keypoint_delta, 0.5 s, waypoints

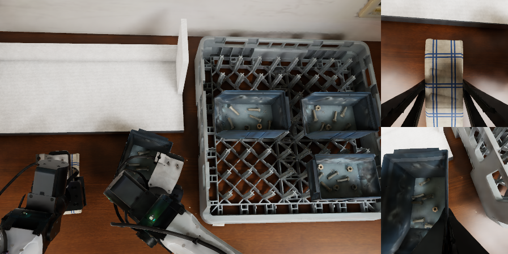R 14 850 154, 8 85 52, 95 9 -29, 3. L -209 894 152, -4 89 46, 99 -2 12, 62. Camera 953, 10 94 33, 99 -10 0

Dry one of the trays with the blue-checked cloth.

R499555492540494503529493499 L498537501461508494498504475
